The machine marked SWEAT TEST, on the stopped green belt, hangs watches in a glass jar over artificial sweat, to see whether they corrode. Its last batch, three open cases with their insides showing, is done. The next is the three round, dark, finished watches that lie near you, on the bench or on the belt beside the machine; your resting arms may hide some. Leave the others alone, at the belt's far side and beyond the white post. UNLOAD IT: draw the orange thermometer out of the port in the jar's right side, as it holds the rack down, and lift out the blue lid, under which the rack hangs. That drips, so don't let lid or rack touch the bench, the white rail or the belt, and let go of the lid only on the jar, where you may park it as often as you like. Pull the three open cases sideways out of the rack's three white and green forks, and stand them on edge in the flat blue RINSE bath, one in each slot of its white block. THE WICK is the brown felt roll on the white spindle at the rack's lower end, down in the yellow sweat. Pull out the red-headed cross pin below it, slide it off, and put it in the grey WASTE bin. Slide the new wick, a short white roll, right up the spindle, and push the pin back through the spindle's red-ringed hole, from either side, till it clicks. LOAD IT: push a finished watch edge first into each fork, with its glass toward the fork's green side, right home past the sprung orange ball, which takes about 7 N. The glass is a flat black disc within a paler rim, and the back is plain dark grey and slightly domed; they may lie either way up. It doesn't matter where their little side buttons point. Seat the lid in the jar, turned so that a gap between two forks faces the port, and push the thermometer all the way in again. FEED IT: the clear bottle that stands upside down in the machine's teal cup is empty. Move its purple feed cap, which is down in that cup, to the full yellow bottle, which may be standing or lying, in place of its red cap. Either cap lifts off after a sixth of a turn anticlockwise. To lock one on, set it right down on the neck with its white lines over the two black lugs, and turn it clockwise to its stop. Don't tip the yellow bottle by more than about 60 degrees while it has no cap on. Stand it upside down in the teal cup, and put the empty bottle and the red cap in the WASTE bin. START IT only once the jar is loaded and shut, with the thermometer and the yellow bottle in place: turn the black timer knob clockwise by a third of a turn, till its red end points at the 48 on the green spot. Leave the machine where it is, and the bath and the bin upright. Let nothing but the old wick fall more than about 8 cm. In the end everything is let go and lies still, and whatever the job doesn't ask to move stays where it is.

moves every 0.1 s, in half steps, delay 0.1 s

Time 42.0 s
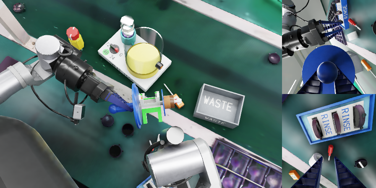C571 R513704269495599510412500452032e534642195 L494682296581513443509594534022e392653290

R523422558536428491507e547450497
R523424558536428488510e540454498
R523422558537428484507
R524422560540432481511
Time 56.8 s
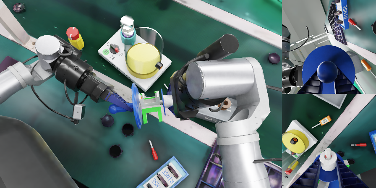C571 R519679302482597516512518402037e539616228 L494682296581513443509594534022e392653290

R500502500500500500511
R500502500
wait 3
R514498500
R527496502
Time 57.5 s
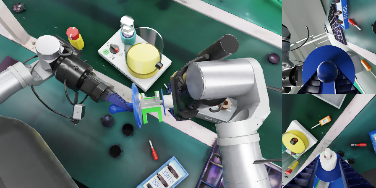C571 R520680302482597516512518402049e540616228 L494682296581513443509594534022e392653290

R555494502499504501500
R574494501497508503500
R558522471486542505500
R526548444474572511500
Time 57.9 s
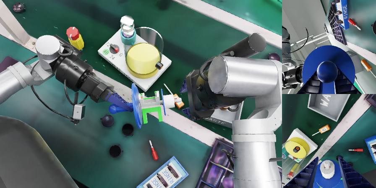C571 R530680301482597515503516401049e541615227 L494682296581513443509594534022e392653290

R496564421470580512494
R482562418470584512494
R461562413470584509492
R448560411469584508495
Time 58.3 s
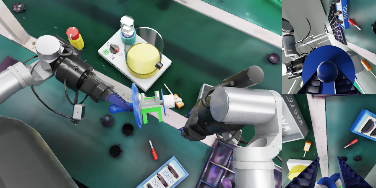C571 R530692286480598505444493417044e542623216 L494682296581513443509594534022e392653290

R434554414470576507495
R431550417473570504500
R444534442483548503500
R461520463489528503500e498510472
